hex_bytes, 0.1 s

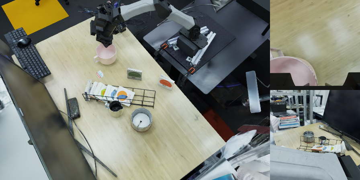R -178 1175 919, -49 87 -6, -12 0 99, 33. Camera 1245, 0 89 45, 100 0 0

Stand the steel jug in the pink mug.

7FE7FA8008008008008D1
